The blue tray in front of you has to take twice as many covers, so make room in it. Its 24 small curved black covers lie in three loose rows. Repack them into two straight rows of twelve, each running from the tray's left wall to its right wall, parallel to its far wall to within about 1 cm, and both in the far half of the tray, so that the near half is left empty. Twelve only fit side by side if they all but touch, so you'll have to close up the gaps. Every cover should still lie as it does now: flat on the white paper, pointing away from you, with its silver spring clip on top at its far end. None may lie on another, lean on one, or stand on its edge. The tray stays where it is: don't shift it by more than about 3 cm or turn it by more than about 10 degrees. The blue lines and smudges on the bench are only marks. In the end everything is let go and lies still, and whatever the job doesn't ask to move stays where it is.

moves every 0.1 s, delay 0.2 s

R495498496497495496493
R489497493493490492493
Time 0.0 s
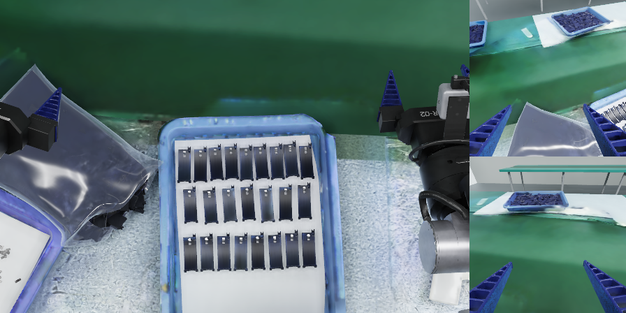C576 R568759352493531595600499508104e576720221 L432724337528555579594500467103e412714226

R483494489489485488484
R477492486487481485487
R474490485486477483480
R471492484484475482485
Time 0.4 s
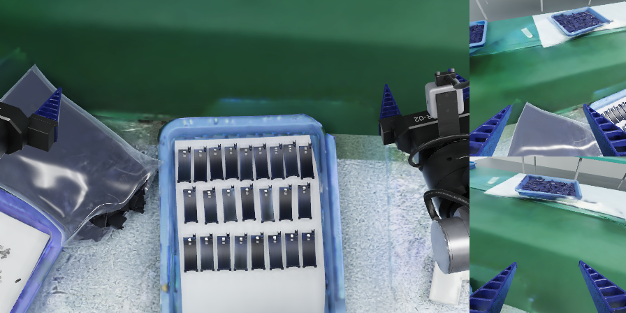C576 R562758347481548586595486529085e586715224 L432724337528555579594500467103e412714226

R472495484484475480478
R471498483484475480484
R472504482483475480478
R474507483483475480485
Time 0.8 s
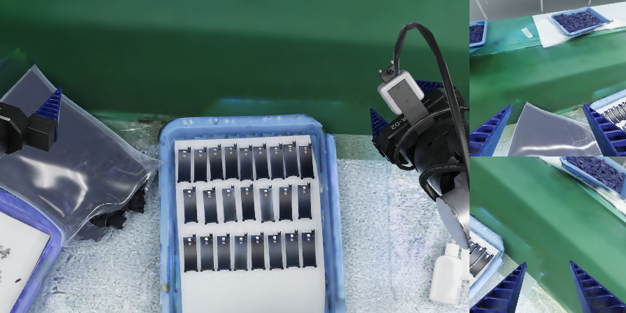C576 R549758338471577556567474570053e596705241 L432724337528555579594500467103e412714226

R477512484483477482487
R477514485484478483494
R479517486486480483500
R480517487487481485500
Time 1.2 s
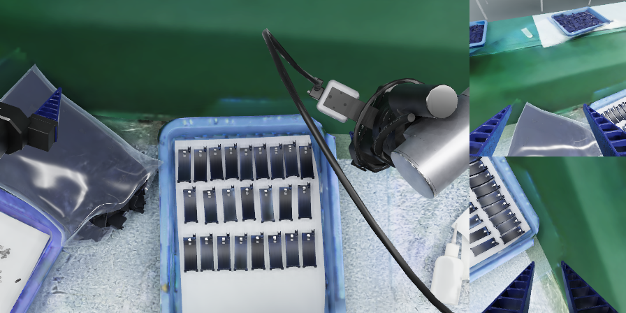C576 R540762331478593529535480591038e590698258 L432724337528555579594500467103e412714226

R484516488488484487500
R488514490489486488500
R490512491491489490500
R492510493494492492500
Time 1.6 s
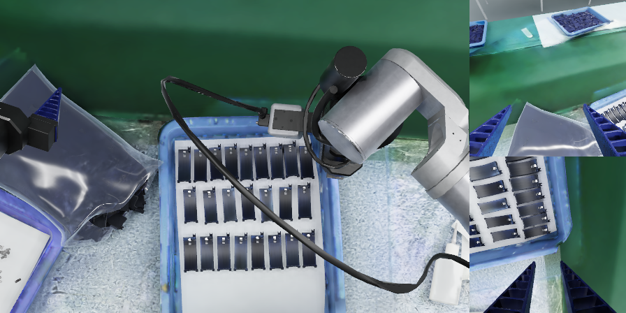C576 R532769325493599508507493600038e576694269 L432724337528555579594500467103e412714226

R496507496496494495500
R498504498497497496500
hold
Re501495503
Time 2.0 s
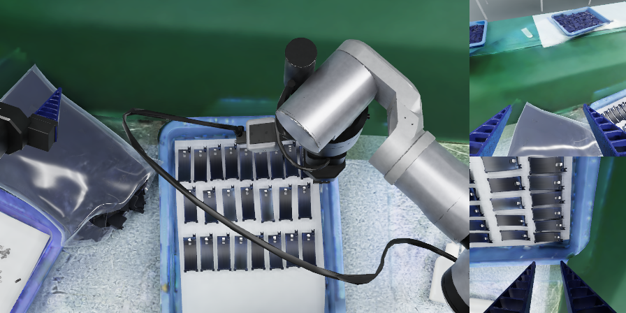C576 R530772323501600500498500600038e568692273 L432724337528555579594500467103e412714226

Re504495503
R502500502
hold
hold
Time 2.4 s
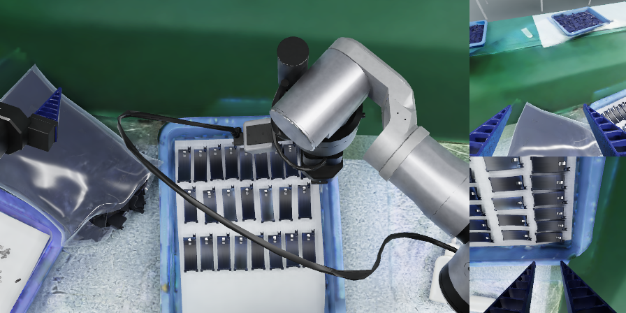C576 R529772323501600500497500600038e567691274 L432724337528555579594500467103e412714226

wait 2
R501508501
R501516502
R502523501
R502527499
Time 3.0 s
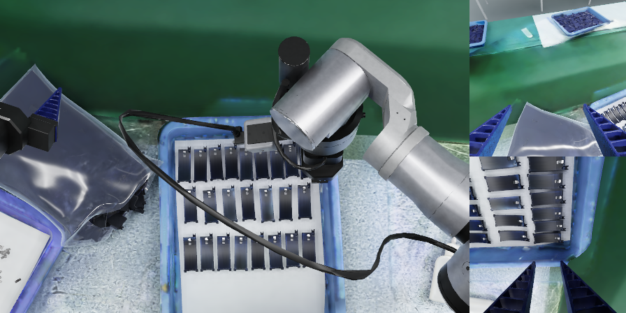C576 R530775324501600501498500600038e565691274 L432724337528555579594500467103e412714226

R502524498
R502521498
R502514499e499499500
R502508498e502498502
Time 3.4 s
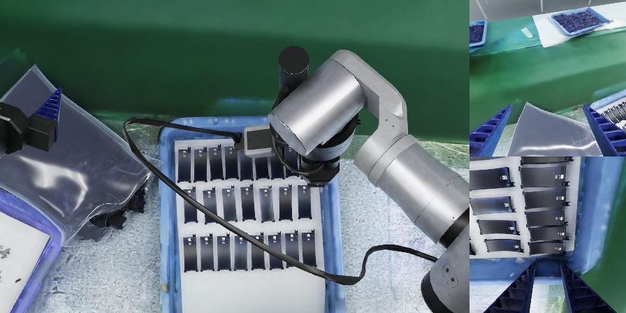C576 R530785324501600500498500600038e562693273 L432724337528555579594500467103e412714226

R496502502
R489501500
R481499500
R479499500
